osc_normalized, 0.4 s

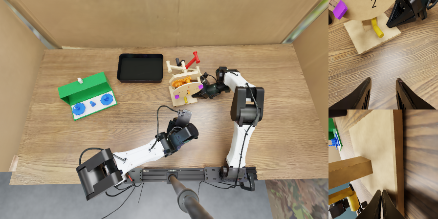R 413 -126 24, -8 82 -57, 1 -57 -82, 0. L 250 -46 107, 71 -25 -66, -35 -94 -2, 32. Camera 33 34 893, 33 1 -94, -1 -100 -1

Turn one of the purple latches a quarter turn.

[0.000, 0.000, 0.000, 0.000, 0.000, 0.000, 1.00, 0.064, -0.104, 0.079, 0.199, -0.377, -0.150, 0.30]
